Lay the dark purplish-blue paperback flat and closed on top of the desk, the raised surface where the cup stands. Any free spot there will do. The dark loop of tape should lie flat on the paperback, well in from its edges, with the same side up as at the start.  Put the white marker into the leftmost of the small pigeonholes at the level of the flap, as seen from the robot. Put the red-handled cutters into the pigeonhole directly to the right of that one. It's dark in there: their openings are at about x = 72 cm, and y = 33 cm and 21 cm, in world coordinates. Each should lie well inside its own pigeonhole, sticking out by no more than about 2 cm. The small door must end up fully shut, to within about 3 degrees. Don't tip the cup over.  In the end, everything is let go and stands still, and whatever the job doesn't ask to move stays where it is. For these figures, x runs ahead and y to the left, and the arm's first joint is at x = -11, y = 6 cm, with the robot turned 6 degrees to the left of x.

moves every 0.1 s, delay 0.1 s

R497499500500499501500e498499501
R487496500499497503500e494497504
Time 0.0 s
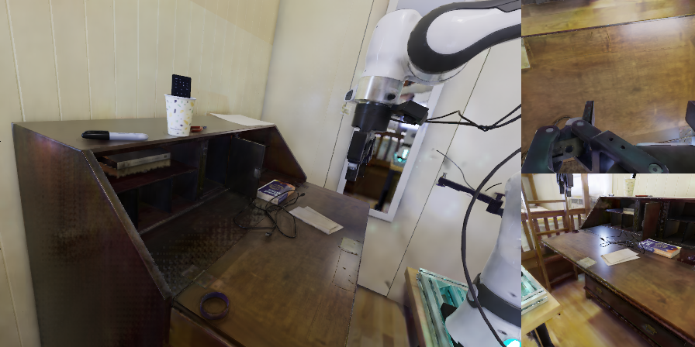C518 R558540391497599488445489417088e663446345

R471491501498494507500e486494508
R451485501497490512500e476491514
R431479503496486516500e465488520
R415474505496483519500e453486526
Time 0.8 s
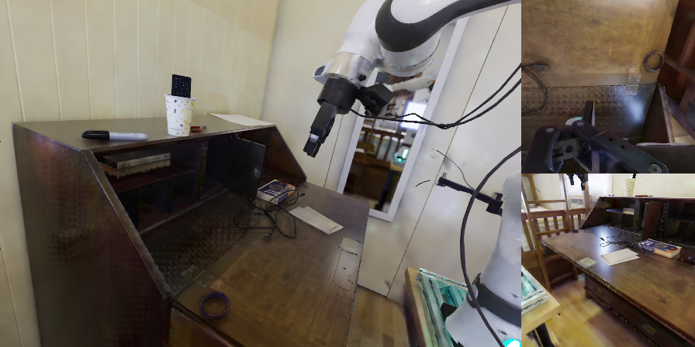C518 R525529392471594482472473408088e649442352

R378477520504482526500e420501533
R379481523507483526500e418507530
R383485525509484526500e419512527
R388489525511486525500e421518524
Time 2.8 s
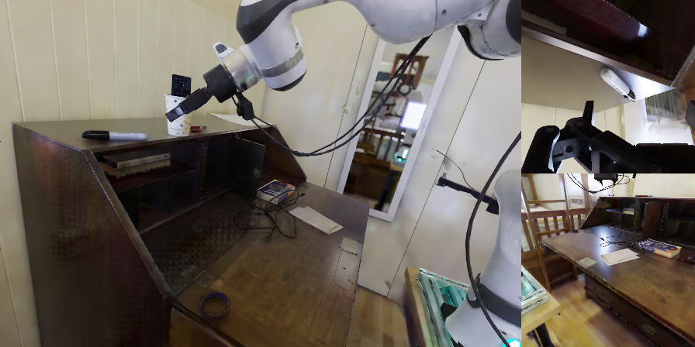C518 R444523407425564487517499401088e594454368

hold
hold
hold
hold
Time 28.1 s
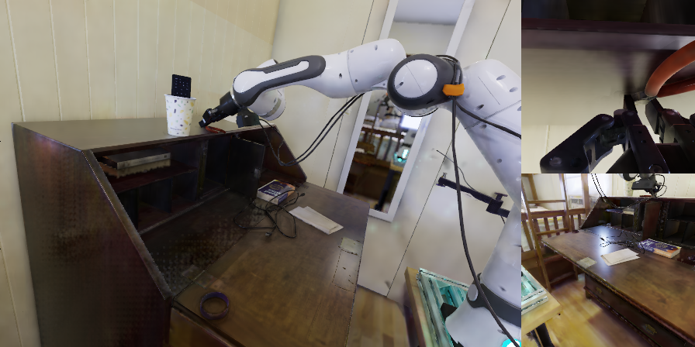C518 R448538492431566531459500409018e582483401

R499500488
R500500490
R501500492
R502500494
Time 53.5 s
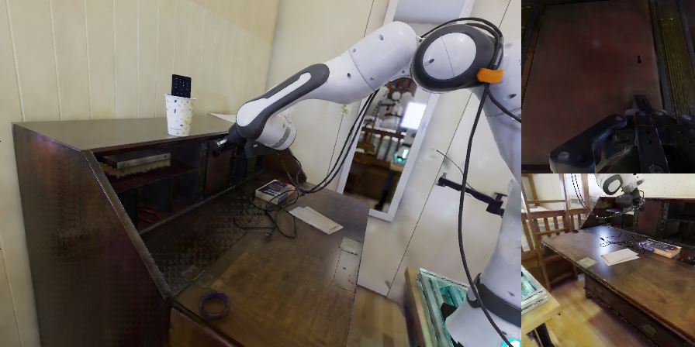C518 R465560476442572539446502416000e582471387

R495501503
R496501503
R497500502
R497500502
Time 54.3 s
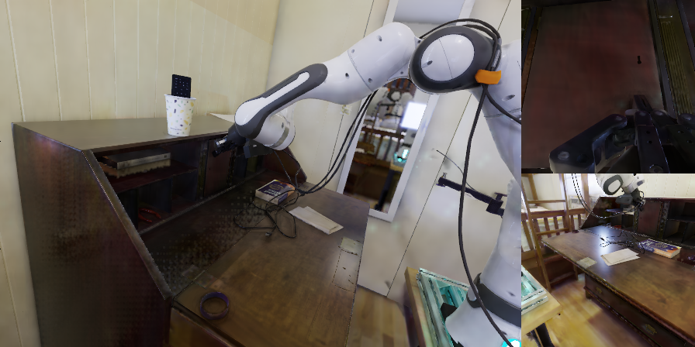C518 R464560476442571538445500417000e582472387

R497500502
R497500502
R497499502
R497500502
R500502505501498499500e499503503
R509511514501496495500e500505507
R522522527500492489500e501508513
R539533539499488484500e502511519
R555541548497484480500e505512525
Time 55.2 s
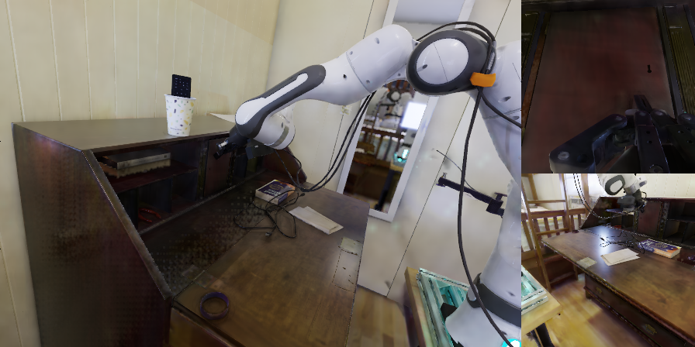C518 R467564480445575536449503414000e581473389

R566543549495481478500e508513528
R572542545494478479500e510514530
R574538538492476481500e510514529
R571533530491476484500e510514527
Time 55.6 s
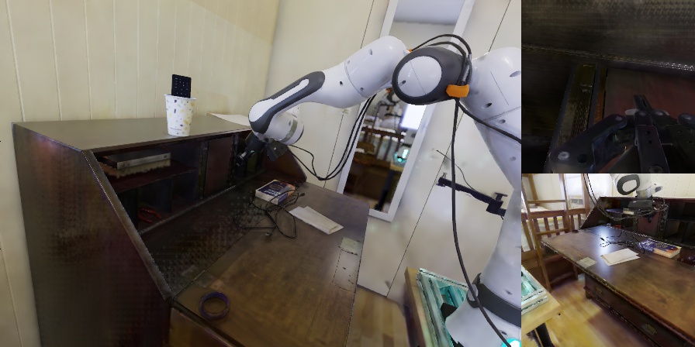C518 R487578494458588522467508406000e583477396

R564526522491478487500e510513524
R552519515492482491500e509510519
R536512509494487495500e507507514
R521507504497492497500e504503508
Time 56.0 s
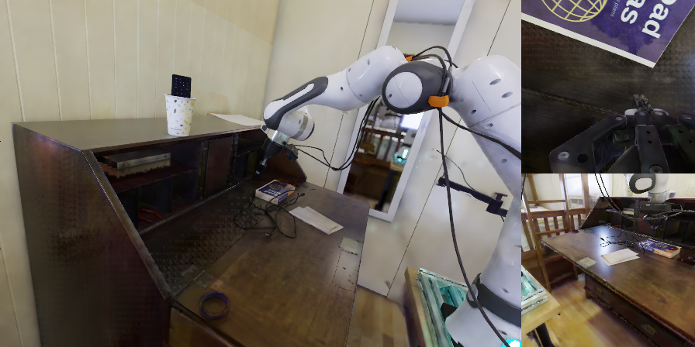C518 R506585501468595506489502401000e585481403

R511504501498496499500
R507502499
R507501499
R507501500
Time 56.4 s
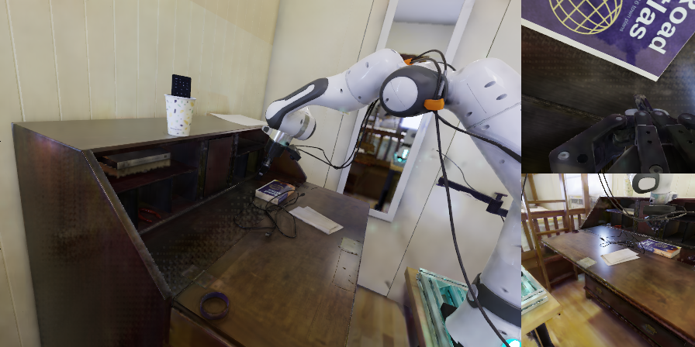C518 R508586502469595503494501400000e586482405

R508501500
R508501500
R507501500
R505501499
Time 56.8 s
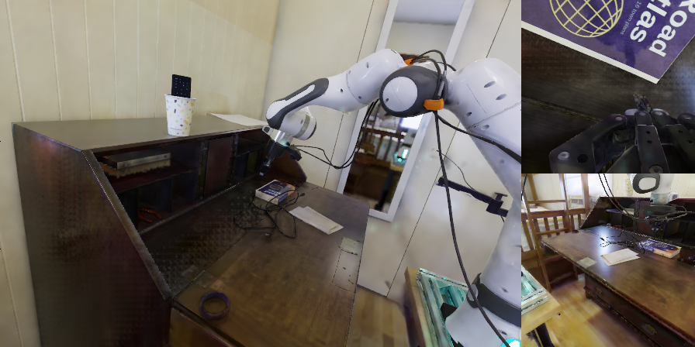C518 R509586503469595502494500400000e586482405

R502500498
R500500497
R500500496
R500500497
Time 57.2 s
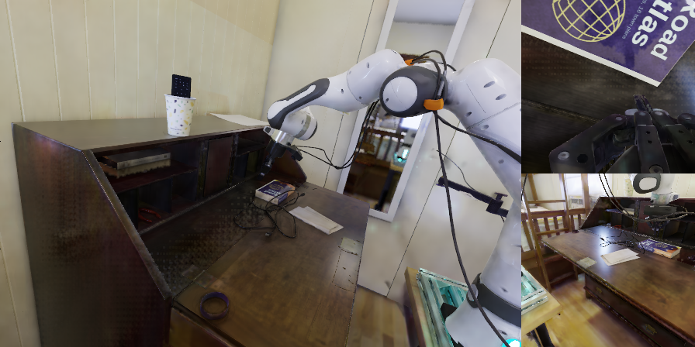C518 R510587503469595502494500400000e586482405

R501499498
R502499499
R502499499
R502498500
R501498500
R501498500
R501498499
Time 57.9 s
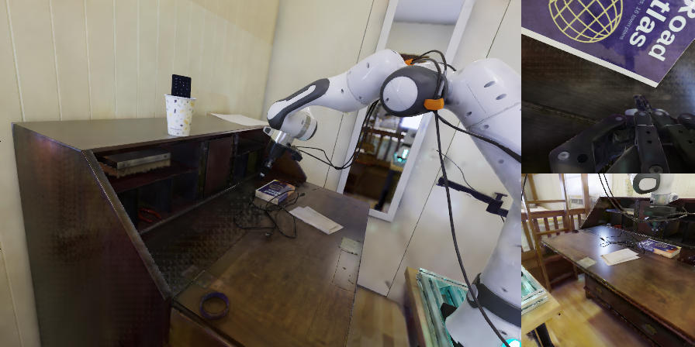C518 R510587502469595501494499400000e586482405

hold
hold
hold
hold
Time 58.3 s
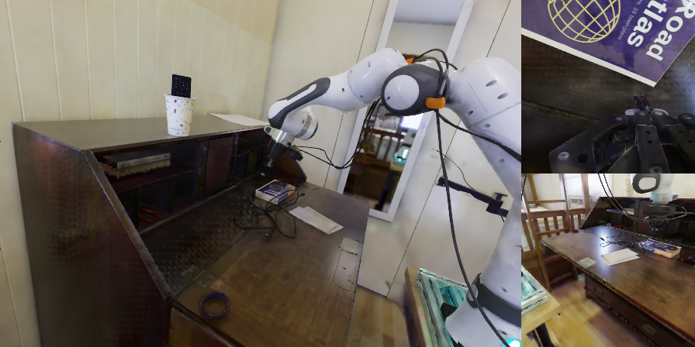C518 R510586502469595501494499400000e587481405

hold
hold
hold
hold
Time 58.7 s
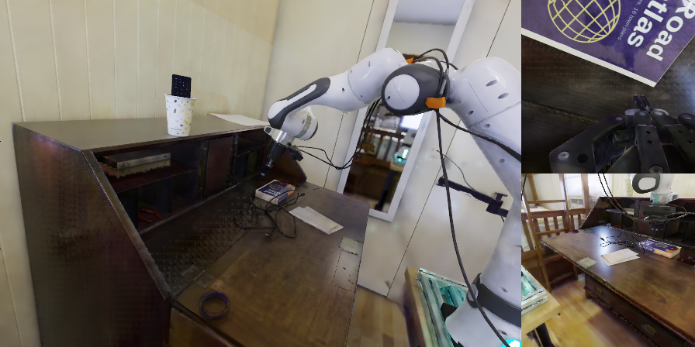C518 R510587502469595501494499400000e587481405

R499503501501501499518
R499506501501502499517
R498509501501502499533
R498512501500503499523
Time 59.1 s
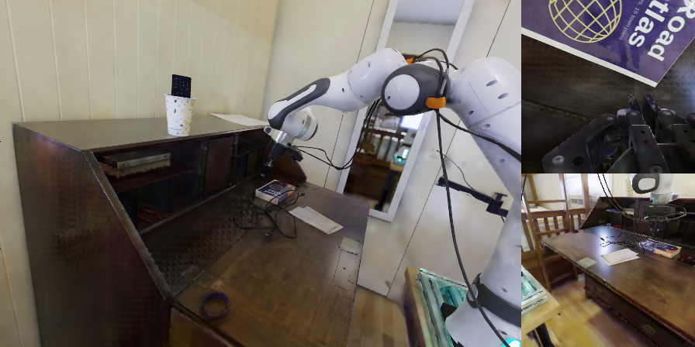C518 R510587502469595502494500400015e586481405

R497513502500504499536
R497514503500505500530
R496515504500505500538
R495515503500505500528
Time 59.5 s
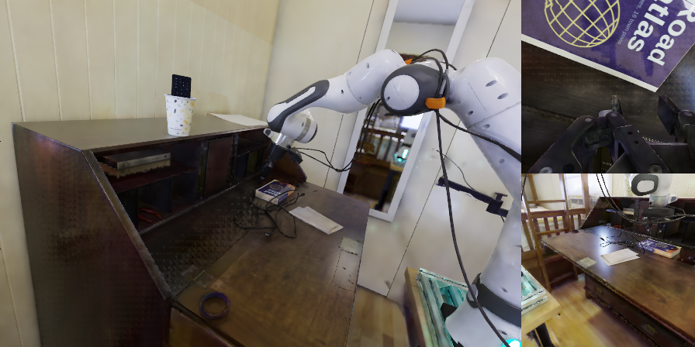C518 R510589502469595503493501400047e586482405

R494515503499506500536
R494515504499506500527
R494512504499505500517
R494509504500505500507
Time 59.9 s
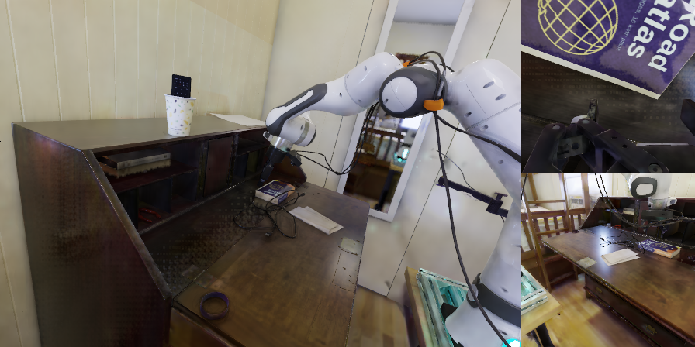C518 R510592501470595503491501400085e585483405

R493516505500504501500
R493525504500504501500
R497531505499504501500
R501534506499503501500
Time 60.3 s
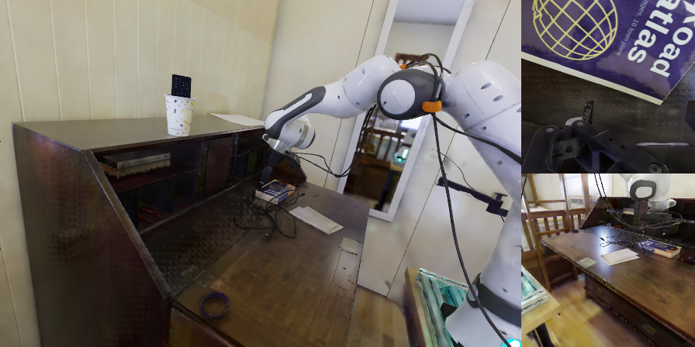C518 R510595501470595504489501401089e585484405

R510525512499504501500
R516515517500504502500
R522508520499505502500
R526506521499506502500
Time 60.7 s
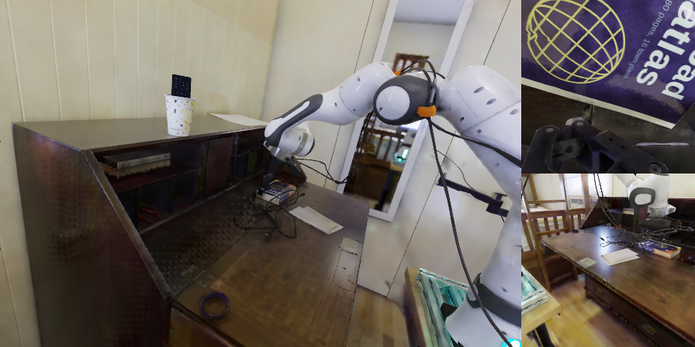C518 R513601503471595505487501401089e585487407

R528506520499506501500
R529506519499506501500
R530505518500506501500
R531504517500506501500
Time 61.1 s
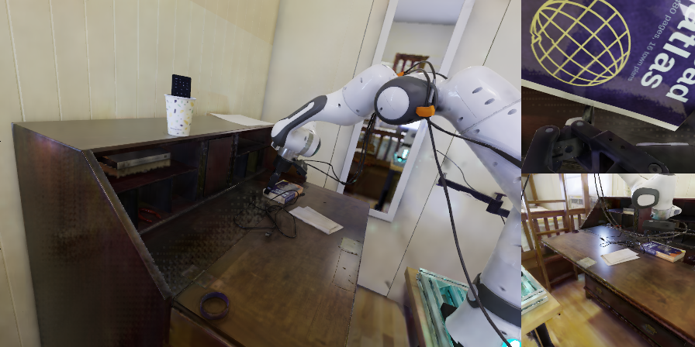C518 R521602509471595506481501402089e587487410

R531503517500506501500
R532502516499506501500
R533501516499506501500
R533500515500506501500
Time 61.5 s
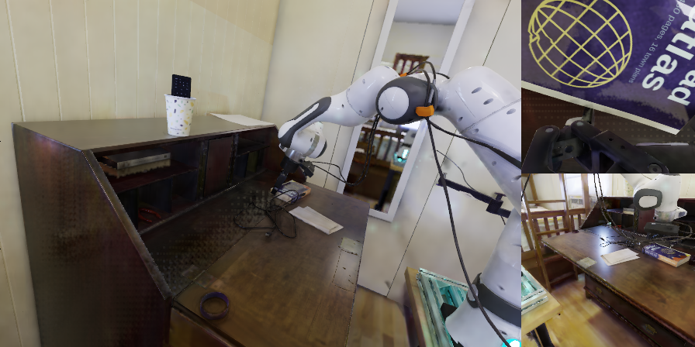C518 R530603514471595508476501403089e589487412

R533500514500506501500
R532500513500506501500
R532500513500506501500
R532500513500506501500
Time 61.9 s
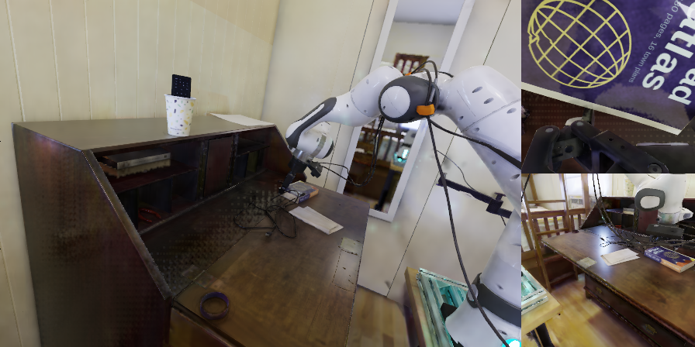C518 R539603518471595510471501404089e592486413

R523499509500504501500
R514499506499503501500
R507500503
R503500501
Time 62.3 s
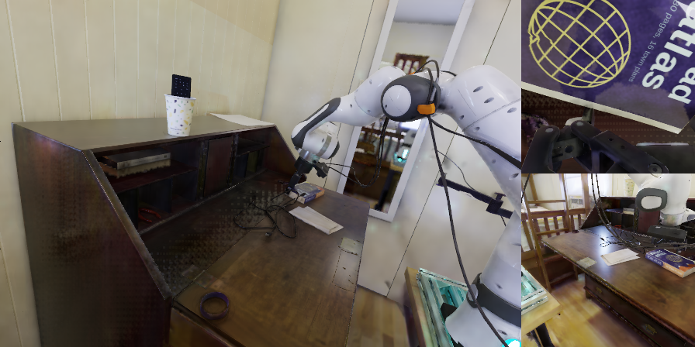C518 R545603521472595511468501405089e594485414

R500482502500502501500
R498465504500504501500
R501461512499510501495
R504465518498516501495
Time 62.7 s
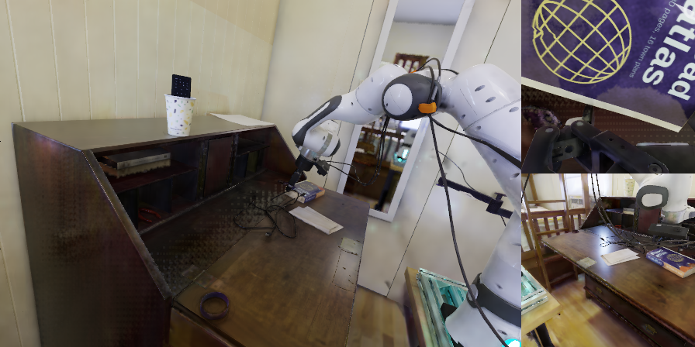C518 R545599522471595512466502406088e594483413

R505478515498514500500
R506487518498514499496
R505492520498514499500
R504493521498514499500
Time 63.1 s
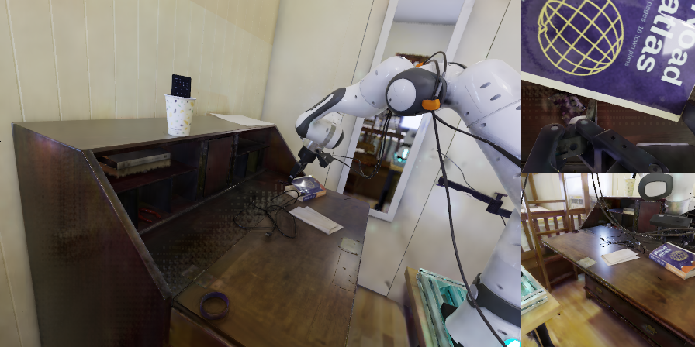C518 R548591526472595516454501411081e595481412

R502496519498511499500
R500498518499509499495
R499500517499508498495
R498501516499508498500
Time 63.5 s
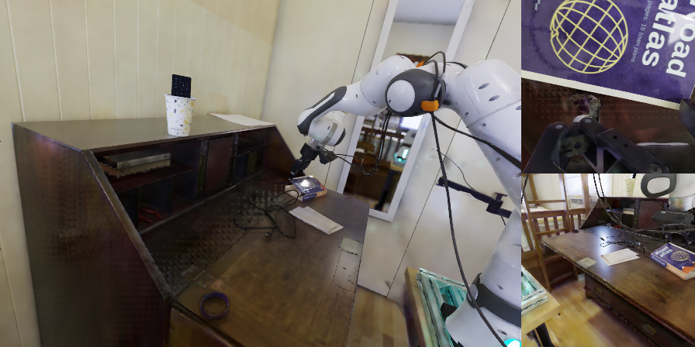C518 R550588530473595518445500416077e595481412

R498501516498508498500
R498501516498508498500
R498500516498508498500
R498501515499507498500
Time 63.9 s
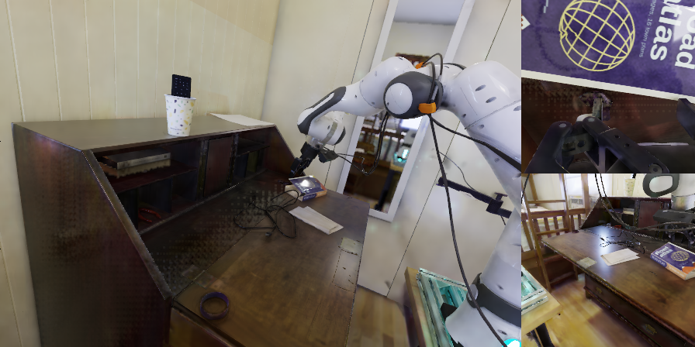C518 R551587532474595520439500420075e595482413

R497502512499505498500
R496503509499503498500
R495504508499502498500
R495504507499501498500
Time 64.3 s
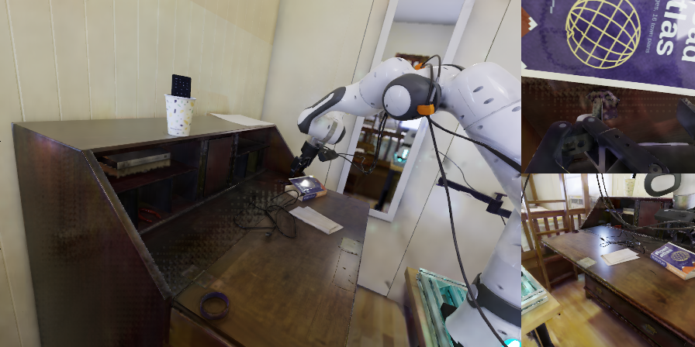C518 R551586534474594521437500423075e595483413

R495504507499501498500
R495504507499501498500
R495502507
R495500507
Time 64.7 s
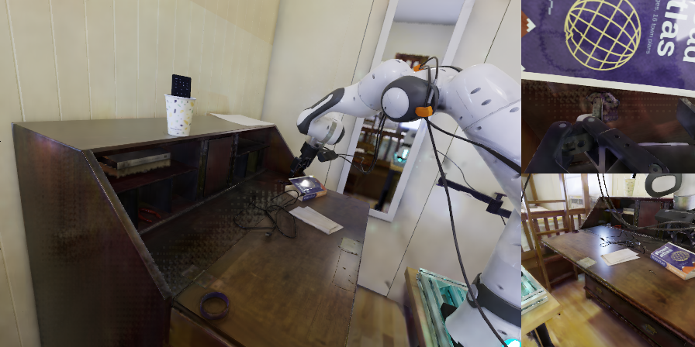C518 R551588534475595520436499423075e594484413

R496498505
R498497503
R500497501
R502498500
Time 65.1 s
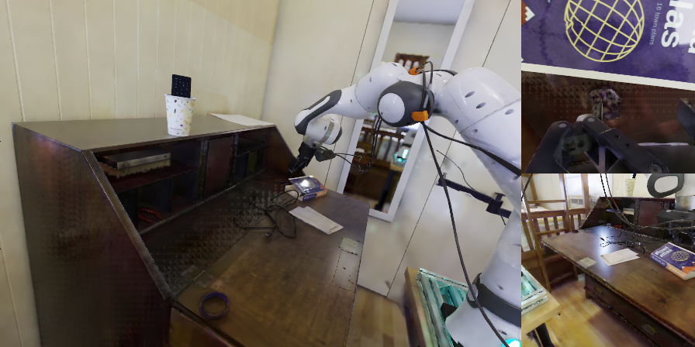C518 R550588536477595520436500423075e593486414

R502499499
R501500498
R501500498
R501500498
R501500498
R501500498
R501500498
R501500498
R508492495499502500500
R515484492499504500500
R526485488499508500500
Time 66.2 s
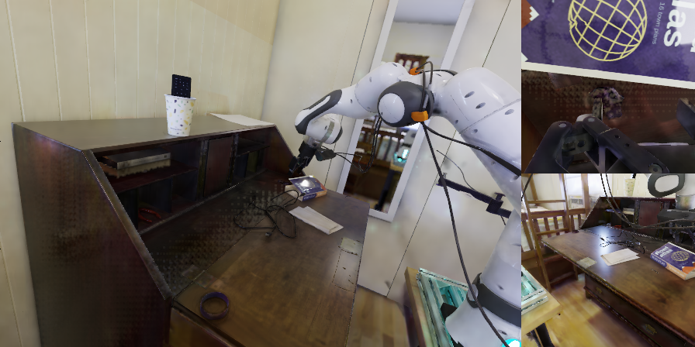C518 R551587536477595521435501424075e593486414

R533487484499510500500
R532498482499510500500
R527507483500509500500
R516516487501507500500
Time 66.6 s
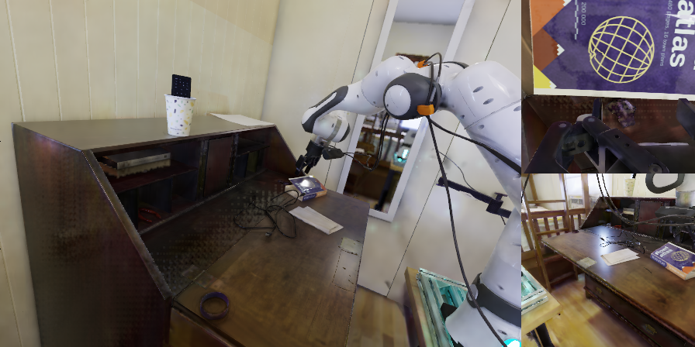C518 R560585534479596520429500429075e595481412

R507520490502505501500
R500522494502503501500
R497523497502502502500
R496519500503502502500
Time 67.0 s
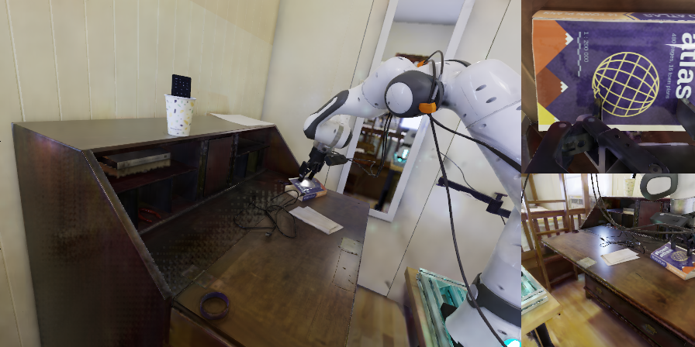C518 R564591531481596520427500432075e595481412

R496516503503502502500
R496511504503501503500
R496508504503501503500
R497505505503501503500
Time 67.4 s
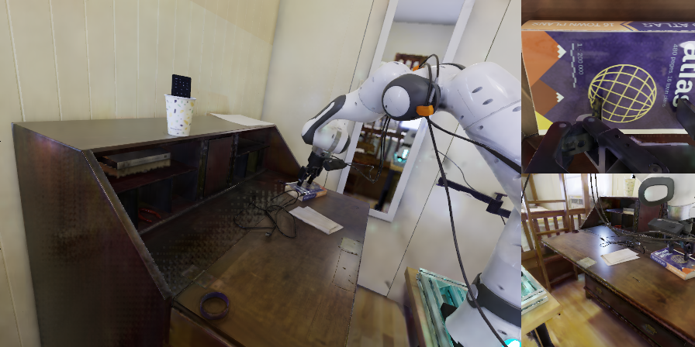C518 R563596530482596520426500433075e594482412

R497504505503500503500
R497503505503500503500
R497502505503500503500
R492493510503500502500
